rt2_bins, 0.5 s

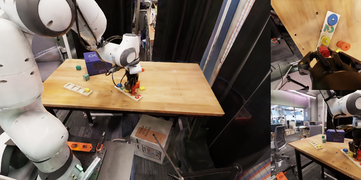R 482 -199 43, 0 0 -100, 96 -28 0, 37. Camera -203 -360 603, 77 16 -62, 20 -98 0

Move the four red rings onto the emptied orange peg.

0 127 128 118 128 128 128 254
